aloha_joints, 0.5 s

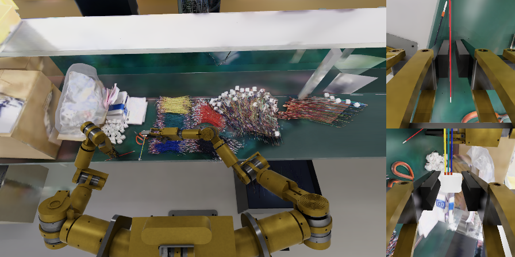R joints -49 101 74 -59 54 54 -150, 486 237 191, 20 91 -37, 2 37 93, 28. L joints 42 69 -70 -92 -37 131 -148, 428 457 20, 0 0 -100, 95 32 0, 9. Camera -14 -48 1226, 46 2 -89, -1 -100 -2
[0.730, 1.206, -1.226, -1.598, -0.646, 2.281, -2.588, 0.09, -0.856, 1.758, 1.287, -1.022, 0.935, 0.937, -2.613, 0.31]

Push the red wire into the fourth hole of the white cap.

[0.743, 1.206, -1.223, -1.604, -0.637, 2.270, -2.589, 0.11, -0.856, 1.762, 1.284, -1.028, 0.931, 0.942, -2.600, 0.00]
